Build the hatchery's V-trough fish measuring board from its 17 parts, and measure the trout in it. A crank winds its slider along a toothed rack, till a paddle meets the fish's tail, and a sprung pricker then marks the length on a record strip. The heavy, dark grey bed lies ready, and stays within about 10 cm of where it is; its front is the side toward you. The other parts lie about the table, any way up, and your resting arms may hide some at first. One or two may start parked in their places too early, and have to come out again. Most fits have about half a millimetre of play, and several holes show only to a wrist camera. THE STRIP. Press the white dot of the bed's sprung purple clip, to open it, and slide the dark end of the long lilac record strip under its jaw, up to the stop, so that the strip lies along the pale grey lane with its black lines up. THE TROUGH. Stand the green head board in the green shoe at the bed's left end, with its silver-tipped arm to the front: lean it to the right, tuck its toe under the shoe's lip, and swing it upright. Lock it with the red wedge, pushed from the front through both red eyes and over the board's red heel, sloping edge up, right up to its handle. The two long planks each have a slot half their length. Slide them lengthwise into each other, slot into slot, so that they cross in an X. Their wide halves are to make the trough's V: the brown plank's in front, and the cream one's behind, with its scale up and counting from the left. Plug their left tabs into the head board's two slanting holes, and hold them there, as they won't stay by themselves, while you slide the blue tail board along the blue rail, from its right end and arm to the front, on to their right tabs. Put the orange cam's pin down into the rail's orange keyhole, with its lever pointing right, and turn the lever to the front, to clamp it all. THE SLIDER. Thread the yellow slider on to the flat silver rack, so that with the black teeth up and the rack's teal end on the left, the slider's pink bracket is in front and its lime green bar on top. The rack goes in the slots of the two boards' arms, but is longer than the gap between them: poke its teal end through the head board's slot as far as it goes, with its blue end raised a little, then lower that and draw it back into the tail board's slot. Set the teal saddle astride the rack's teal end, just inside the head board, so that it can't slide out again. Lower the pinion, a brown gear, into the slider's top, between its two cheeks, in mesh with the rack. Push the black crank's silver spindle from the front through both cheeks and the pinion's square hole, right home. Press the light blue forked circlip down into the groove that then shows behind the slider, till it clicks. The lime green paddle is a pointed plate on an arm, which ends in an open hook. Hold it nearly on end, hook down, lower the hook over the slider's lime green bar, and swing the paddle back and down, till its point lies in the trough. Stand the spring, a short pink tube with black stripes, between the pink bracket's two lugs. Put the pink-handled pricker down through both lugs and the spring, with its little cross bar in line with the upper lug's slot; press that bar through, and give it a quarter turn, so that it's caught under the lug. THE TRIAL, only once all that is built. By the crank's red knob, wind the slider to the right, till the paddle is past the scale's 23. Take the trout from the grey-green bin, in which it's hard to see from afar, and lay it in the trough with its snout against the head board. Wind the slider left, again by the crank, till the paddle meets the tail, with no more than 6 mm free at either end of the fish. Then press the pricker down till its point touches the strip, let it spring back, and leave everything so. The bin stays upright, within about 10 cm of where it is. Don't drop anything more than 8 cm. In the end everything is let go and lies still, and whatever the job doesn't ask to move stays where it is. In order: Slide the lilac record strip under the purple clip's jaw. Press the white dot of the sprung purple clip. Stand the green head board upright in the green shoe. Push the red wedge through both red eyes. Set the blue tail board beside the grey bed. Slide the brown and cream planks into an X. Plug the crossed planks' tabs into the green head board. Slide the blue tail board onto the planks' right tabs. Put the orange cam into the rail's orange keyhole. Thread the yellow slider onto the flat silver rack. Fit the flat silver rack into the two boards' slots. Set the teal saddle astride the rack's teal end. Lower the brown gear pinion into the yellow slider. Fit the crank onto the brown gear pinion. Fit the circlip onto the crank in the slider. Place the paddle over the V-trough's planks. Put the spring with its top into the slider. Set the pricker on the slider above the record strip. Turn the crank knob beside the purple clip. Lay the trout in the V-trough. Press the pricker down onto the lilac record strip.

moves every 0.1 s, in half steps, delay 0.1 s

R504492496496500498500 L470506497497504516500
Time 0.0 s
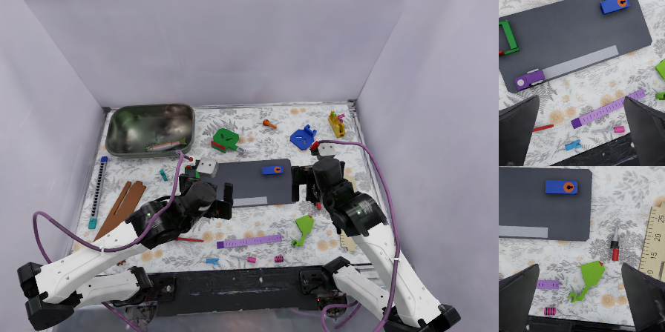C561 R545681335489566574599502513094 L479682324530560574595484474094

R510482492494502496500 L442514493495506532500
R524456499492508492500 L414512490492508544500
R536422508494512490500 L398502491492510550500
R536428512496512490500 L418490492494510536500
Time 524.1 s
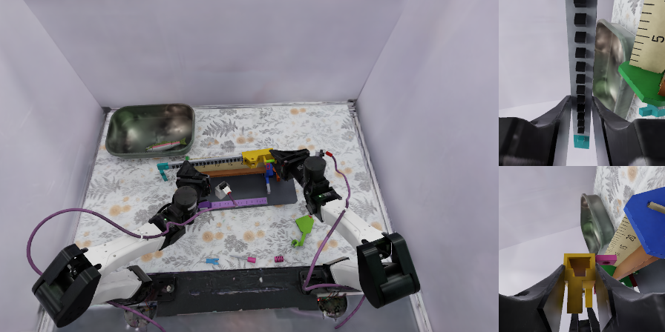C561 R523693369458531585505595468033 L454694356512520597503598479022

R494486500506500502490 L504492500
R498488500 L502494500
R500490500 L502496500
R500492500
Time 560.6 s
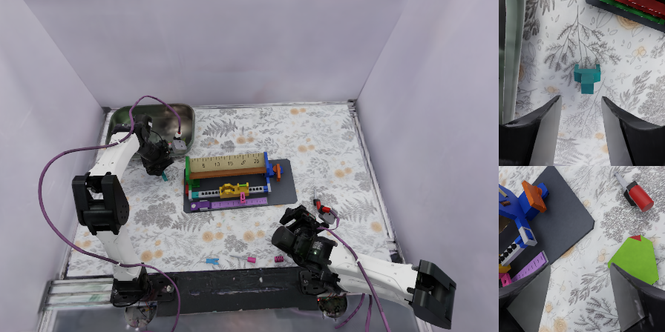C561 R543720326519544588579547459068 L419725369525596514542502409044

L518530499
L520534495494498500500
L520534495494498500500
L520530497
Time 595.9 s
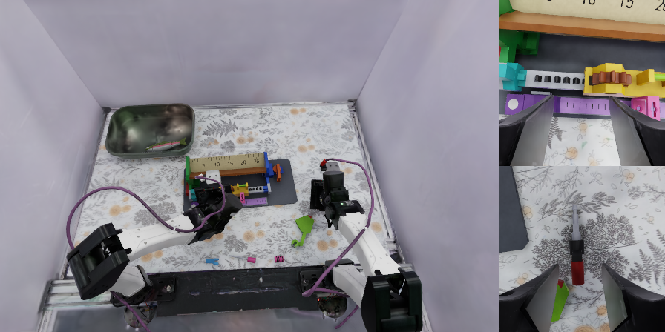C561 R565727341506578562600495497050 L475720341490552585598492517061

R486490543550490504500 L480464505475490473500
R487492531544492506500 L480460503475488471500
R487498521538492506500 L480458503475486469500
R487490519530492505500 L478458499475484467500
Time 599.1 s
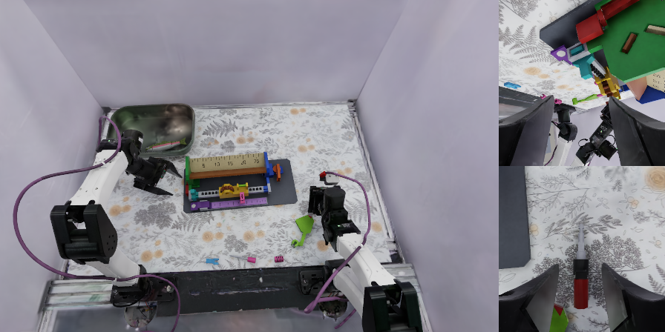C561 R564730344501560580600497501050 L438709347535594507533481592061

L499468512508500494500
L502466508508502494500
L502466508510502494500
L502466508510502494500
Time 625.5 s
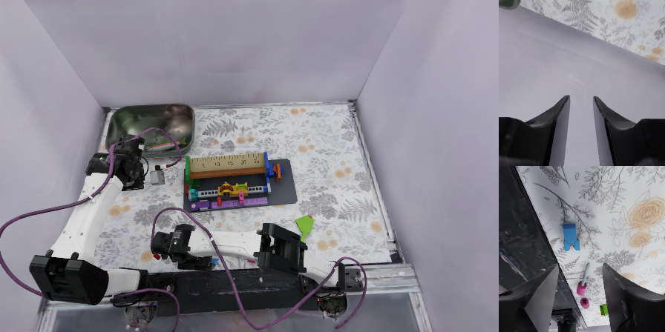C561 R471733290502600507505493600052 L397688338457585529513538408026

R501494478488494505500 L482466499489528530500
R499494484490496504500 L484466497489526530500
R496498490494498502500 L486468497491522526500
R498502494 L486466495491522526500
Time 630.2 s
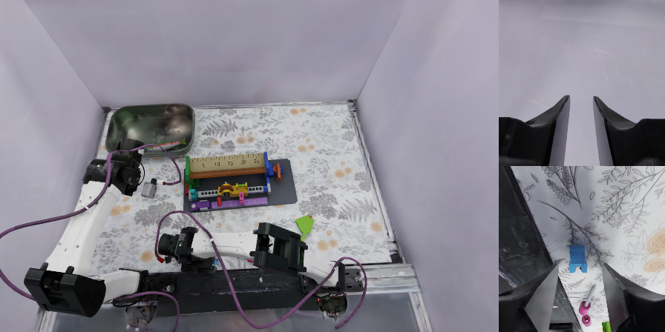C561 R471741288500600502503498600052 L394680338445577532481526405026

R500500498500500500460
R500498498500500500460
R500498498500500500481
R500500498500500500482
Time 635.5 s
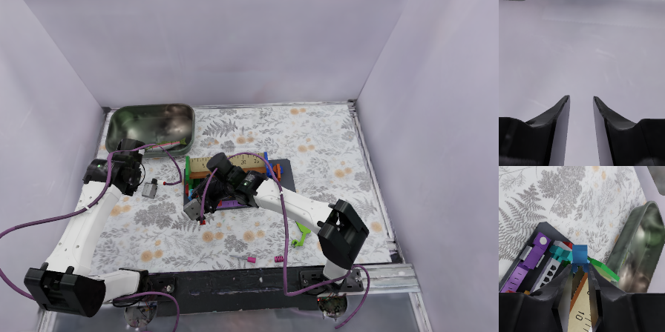C561 R460699331416554493451430553019 L396680338446577533479526406026

R523428487528458555490 L592488510500530500500
R521436479526462551490 L582486506502528500500
R531452477522466545490 L580484502502526500500
R543464478518472539490 L580486498502526500500
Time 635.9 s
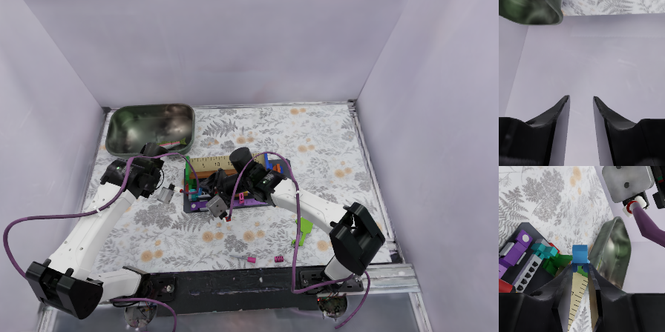C561 R466693333408537486461418541019 L411680341453578542462525411026

R549474480515476533490 L576484495502526500500
R529474479513480527490 L578484492502526500500
R509474480511482521490 L577486487502526500500
R495478480509484516490 L575486485502526500500
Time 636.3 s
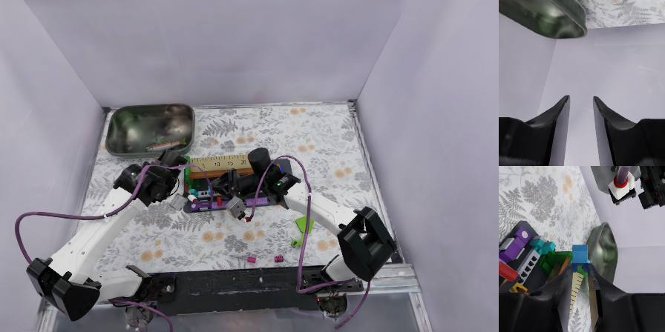C561 R474692333406527482468413536019 L424679340462578550447526419026

R495486482507488512490 L575488481502526502500
R495490486508490510490 L575486477502526502500
R497494488506492508490 L571486477502526500500
R497492488506492506490 L571486473502526500500
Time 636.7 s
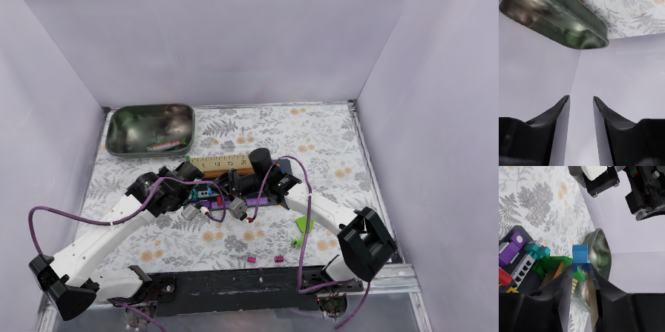C561 R473690332405524479470411533019 L438679337471578556433525430026

R496492492504494504490 L569486471502526500500
R498496494 L565486471502526502500
L568488465502528502500
L568490461502528502500
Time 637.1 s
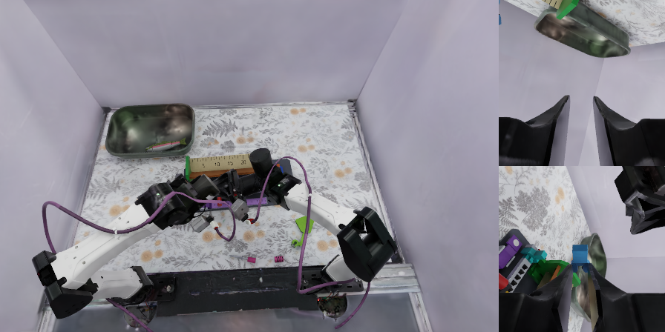C561 R473689331405522477471409530019 L450678332481578560422526442026

L562490463502526500500
L560492463502526500500
L554492464504524500500
L552494464504524500500
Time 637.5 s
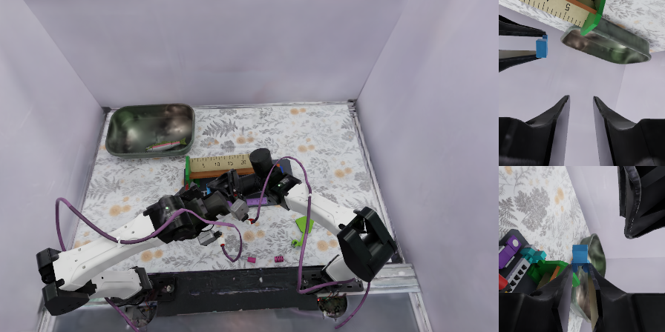C561 R473689331405522476471409530019 L461678326491578562414525456026

L543494472504520498500
L533500481504514498500
L527504489502512500500
L522508491502512500500
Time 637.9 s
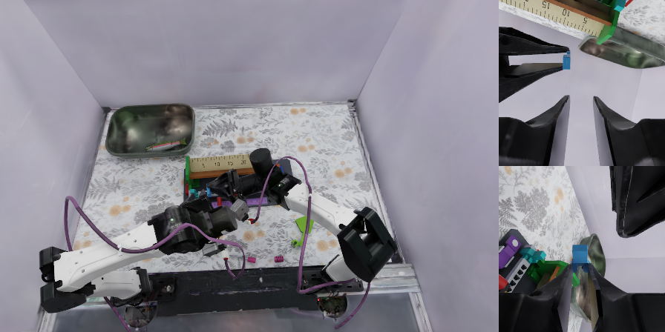C561 R473689331405522476471409530019 L468678321499578563410526466026

L520512493502512502500
L518514493502512502500
L516514491502512502500
L516512491502512502500
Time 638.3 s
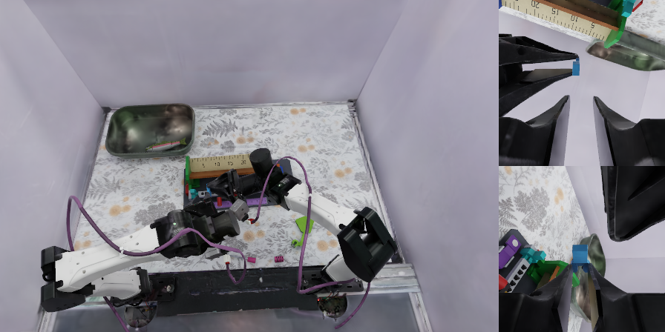C561 R473689331405522476471409530019 L471679320502577563408526471026

L516512491502510502500
L512508495502508502500
L506506496500506502500
L502504500
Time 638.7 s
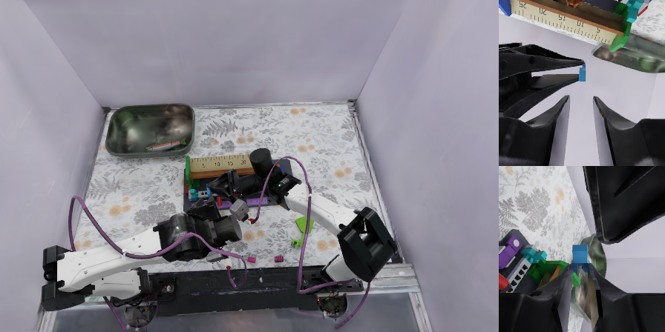C561 R473689331405522476471409530019 L473680318504577563407526474026

L500504500
L500504500
L500506500
L500506500
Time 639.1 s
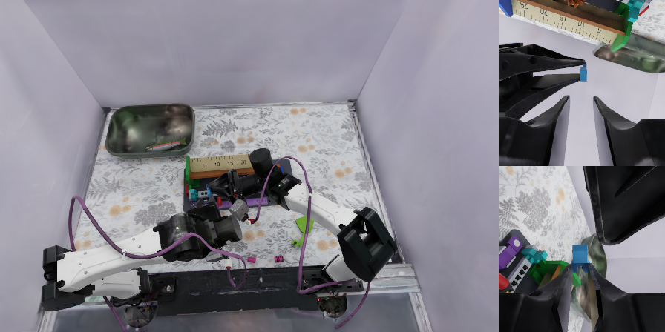C561 R473689331405522476471409531019 L473680318505577563407526475026

L498504500
hold
hold
hold
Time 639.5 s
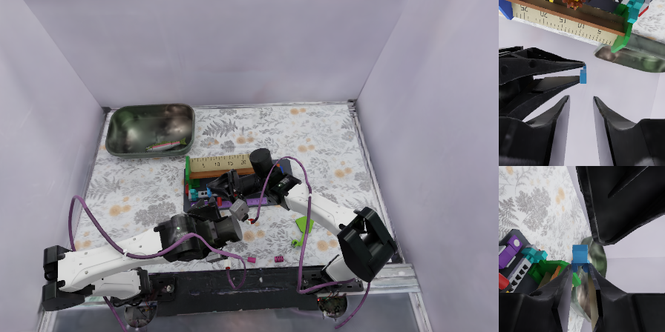C561 R473689331405522476471409531019 L473681318504577563406525476026

L500504506500500498494
L501508512500500496494
L499512518500500496495
L497512524
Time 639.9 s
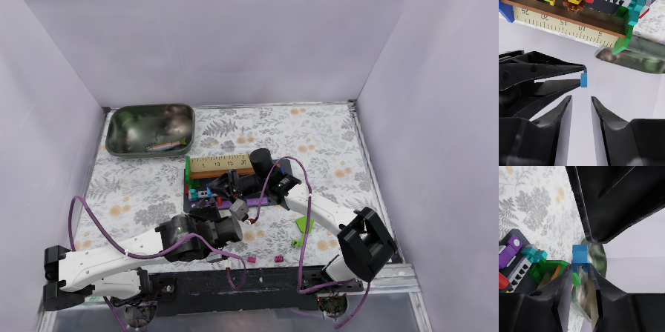C561 R473689331405523477471409531019 L474682319505578563406524477021

L497512526
L501512526
L503512522
L503510520
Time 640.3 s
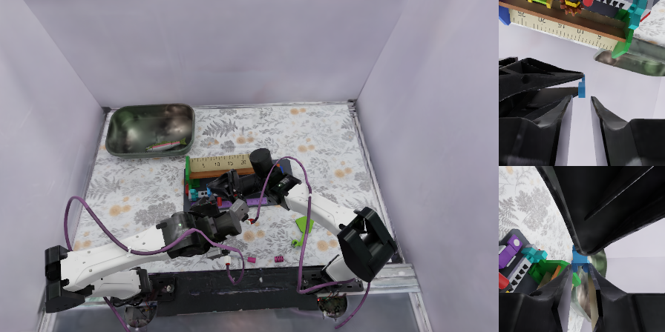C561 R473689331405523477471409531019 L473685322505578562406524477021

L501508518
L499508516
L497510516500496498500
L495510516
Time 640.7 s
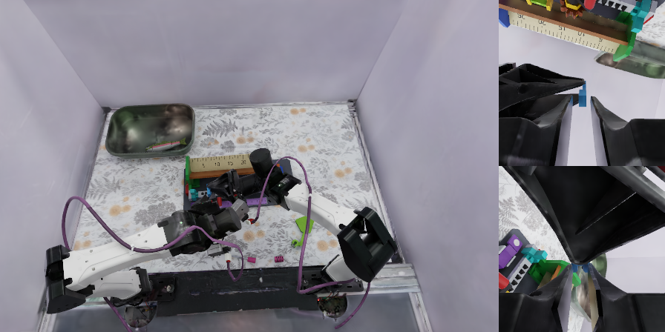C561 R473689331405523477471409531019 L473687324505578562406525477021

L495506514
L498504510
L498502508
L498500506
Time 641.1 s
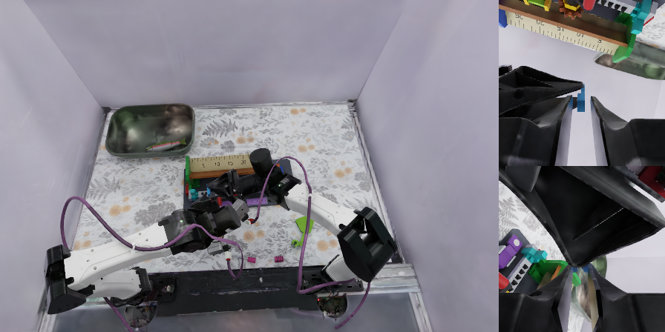C561 R473689331405523477471409531019 L473688325505578563406525476021

L498500506
L498500506
L498500504
hold
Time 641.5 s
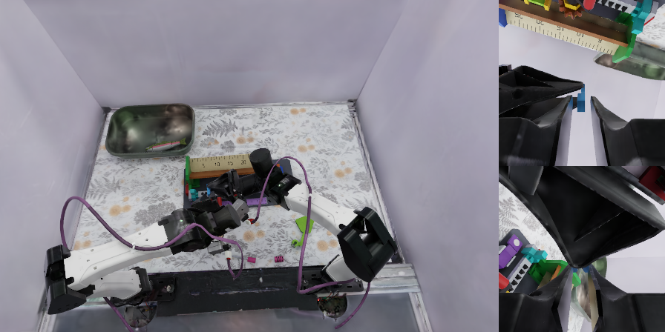C561 R473689331405523477471409531019 L473688325505578563406526476021

hold
L500500502500500500480
L500500502500500500480
L500502502500500500488
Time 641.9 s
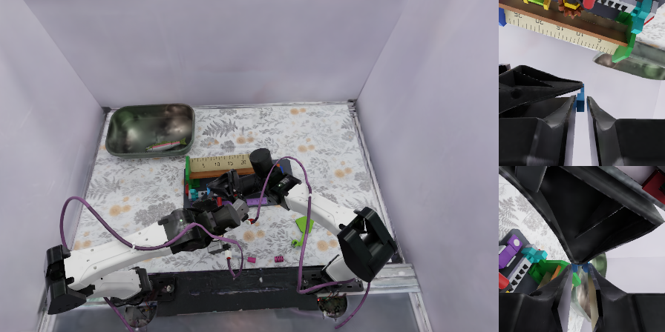C561 R473689331405523477471409531019 L473688325505578563406526476010

L498502500500498500494
L498502500500498500494
L498502500500498500494
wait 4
R500500500500500500537
R500500500500500500537
R500500500500500500534
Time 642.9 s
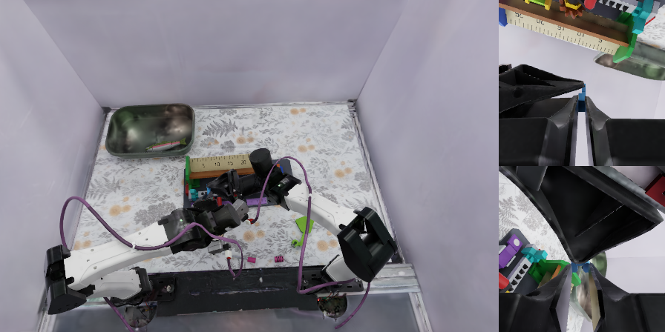C561 R473689331405523477471409531037 L473688325505578563406526476007

hold
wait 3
R518498499498498500500
R534498498498496500500
R536500496
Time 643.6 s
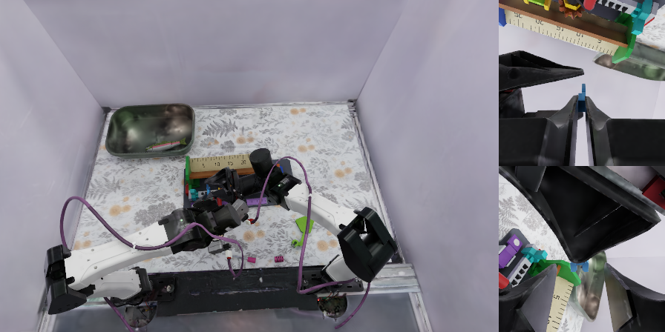C561 R474689331405523477471409530055 L473689325505578563407526475008

R538498500
R532504497496496498500
R530508499494496496500
R526506501496498498500
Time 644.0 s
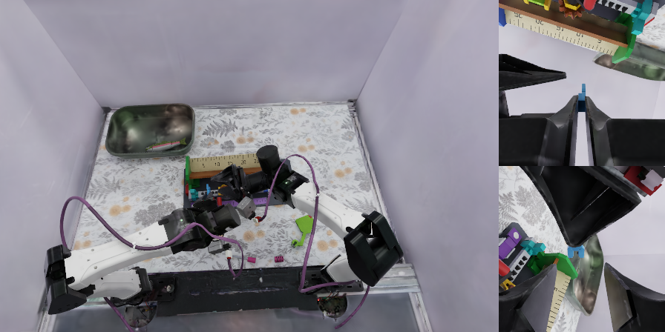C561 R478687332405522477471409529055 L473689325505578563407526475008

R524500501
R520496501
R520494501
R518494501498498500500
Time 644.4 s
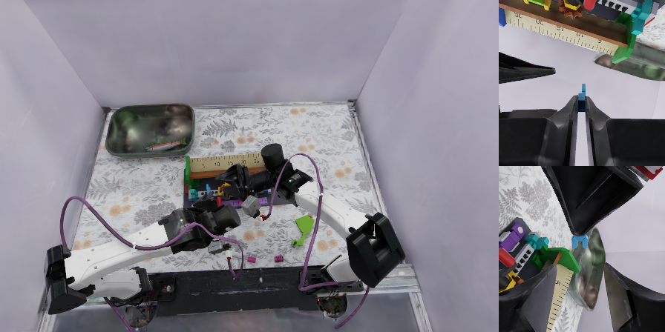C561 R481688333405523478471409530055 L473689325505578563407526475008

R514494499
R508492498
R506492498
R504492498
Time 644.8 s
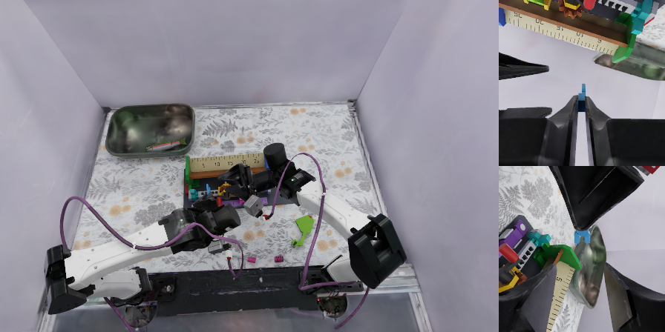C561 R483688333405524478470409530055 L473689325505578563407526475008

R504494498
R502492498
R502492500
R500492500
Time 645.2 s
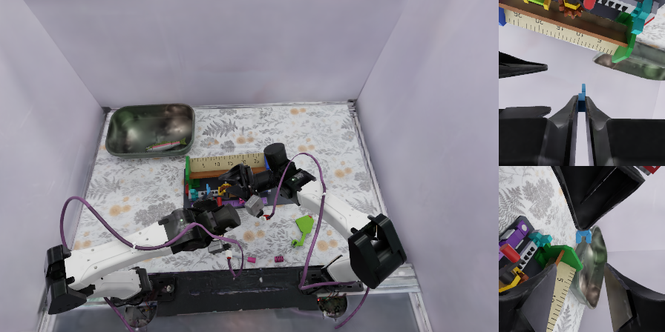C561 R484688333405523477470410531055 L473689326505578563407526475008

R500492500
R498496500
hold
hold
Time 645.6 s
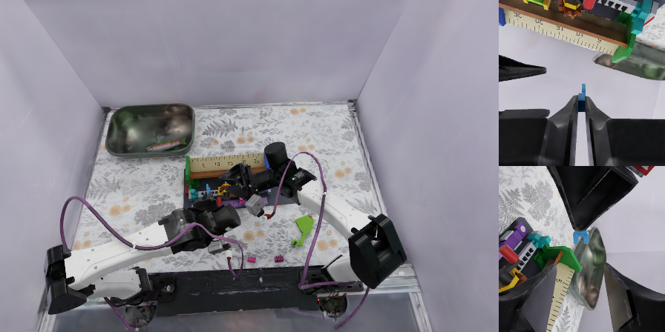C561 R484687333406523477471409530055 L473689325505578563407526475008

R520522499497508486472
R542544496491514472472
R542544498491514474479
R545558486494518464500
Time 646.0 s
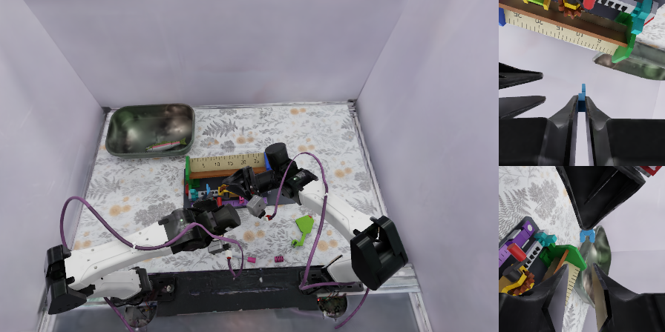C561 R486688332406527477467411533028 L473689325505578563407526475008

R543572474494520456500
R550588462494520448500
R558600455493520442500
R550598462492516450500
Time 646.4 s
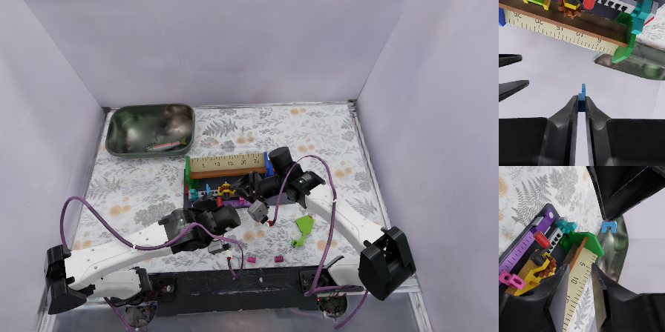C561 R492692329410540484457417536028 L473689325505578563407526475008

R558604463490516448500 L504506502492494492493
R564606461492516446500 L510512504483486485493
R560594463494514452500 L510512504481486483493
R568590459498512450500 L518508507477480475493
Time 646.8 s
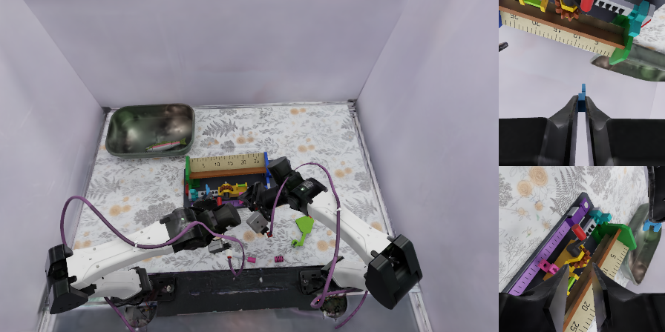C561 R498701324419557488444428541028 L472690326503579561407525472008

R574588461498514446500 L524500509475478467493
R568582465498512452500 L526494509477480467493
R578584464500510448500 L526498511475476467493
R588584464502512446500 L528502511473474467493
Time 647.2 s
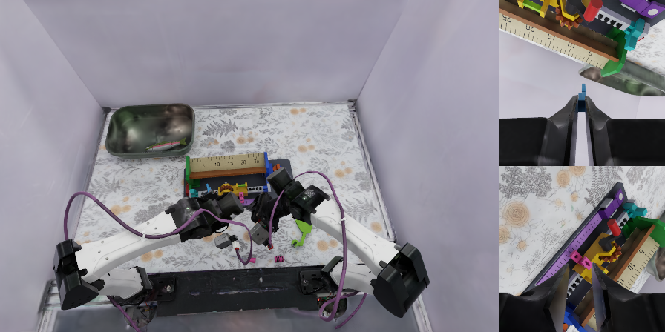C561 R505707319430571492433439542028 L473692329504584554413530460008

R580578468500510450500 L526500509475478469493
R588574466502510448500 L528502509475476467493
R594572468505510444500 L526502509474474465493
R587568470504508450500 L528498507475478469493
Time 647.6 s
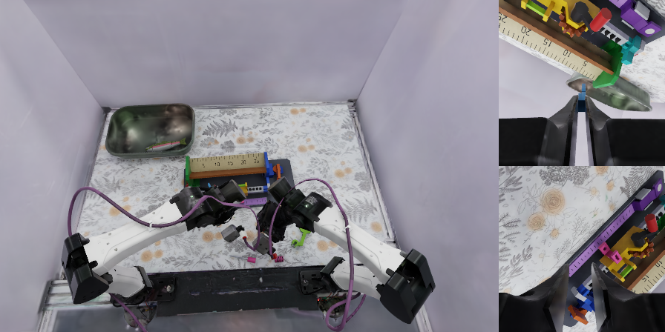C561 R514713314443582496424450542028 L475694331507589546422533447008

R595564470506508446500 L530498511475476467493
R603562473509510444500 L530500509474474465493
R593558476508508450500 L528498507475478469493
R603556477510508446500 L530498509473474467493
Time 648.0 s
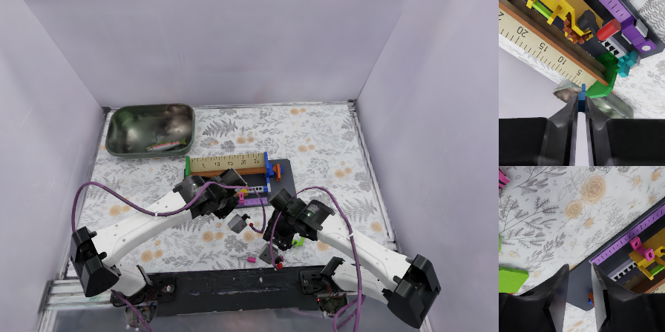C561 R523718310460591500417463541028 L476695334511592538433535434008

R611550481513508443500 L532500511472472465493
R595544484510506450500 L530498507477476469493
R605542487514504447500 L530498509475474467493
R613540489519504443500 L532498511472472465493
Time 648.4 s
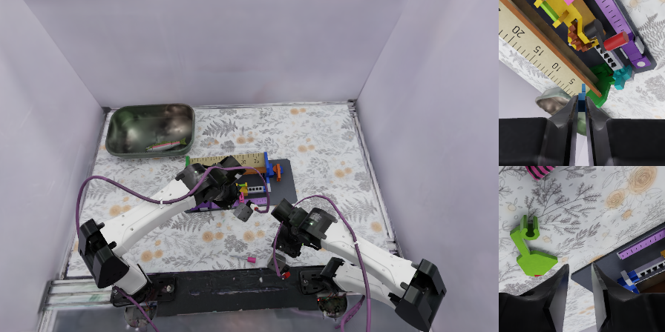C561 R533721308476597506411476539028 L478697338515594531446534423008

R615546487519502443500 L535498518468468458493
R611548487519500445500 L535500524466464458493
R584538494514502459500 L535502520466464458493
R560528497509502468500 L539500518466464456493
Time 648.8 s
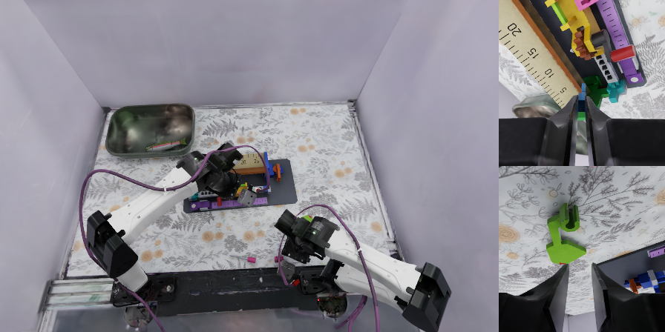C561 R545726305494599513408489537028 L479699342522595523464529412008

R542518502507504476500 L539498518464464456493
R534516500503502480500 L539496520464464454493
R532518497503502482500 L539498526464464454493
R530518497501502482500 L539500526466464454493
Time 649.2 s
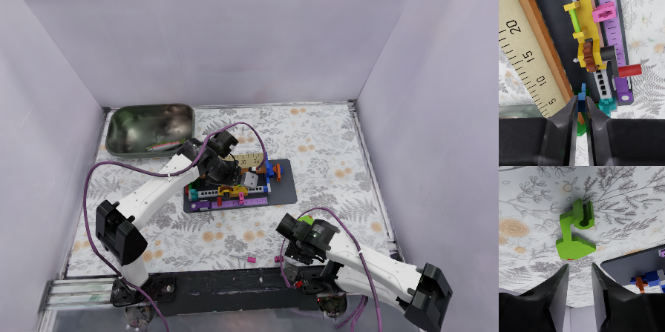C561 R547726306498599516407492536028 L480702347531594514485520403008

R526514497501502486500 L539502528468466454493
R516508499500502490500 L541500530474472457493
R510504498 L543492526482480461493
R504504498 L541490520489486467493
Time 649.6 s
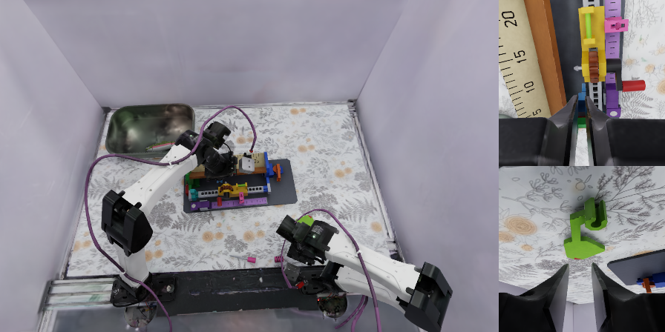C561 R550728306503598518407496537028 L480707351540591507504505400008

R502502498 L537490514493492472493
L534490510497496476493
L526498507495496480493
L522506505495496482493
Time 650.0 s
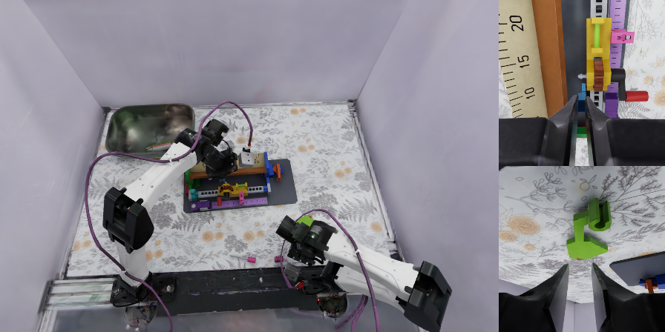C561 R551728306505598518407498537028 L481707353545589507510503401008

L520508503493498484493
L520510503493498484493
L522502505495498484493
L522500503495500484493
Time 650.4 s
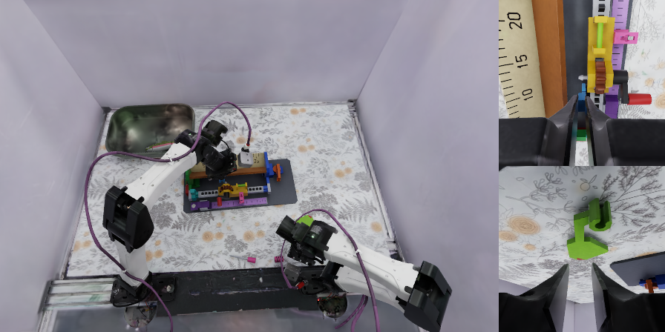C561 R551728306505598518407498537028 L481710354546589506512501401008

L522496501497500484493
L522494501497500484493
L522494499497500484493
L522490501497500484493
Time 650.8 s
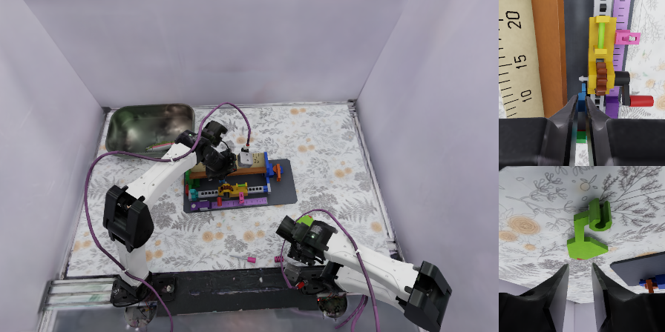C561 R551728306505598518407498537028 L481711354546588506512500401008

L520490501497502486493
L516492499496502490493
L512494499498502494493
L508496500
